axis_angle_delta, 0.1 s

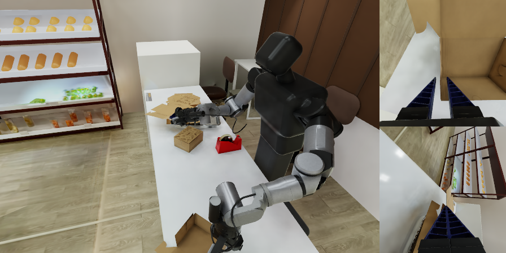R 499 -423 146, 68 -61 -41, 22 -37 90, 2. L 429 413 52, 0 0 -100, 64 -77 0, 29. Camera 658 762 879, -20 -80 -56, -97 24 1

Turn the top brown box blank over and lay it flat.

right position: 0.0 0.0 0.0; rotation: 0.69 0.72 -0.11 0.1; gripper: 0.0
left position: 0.0 0.0 0.0; gripper: 3.0
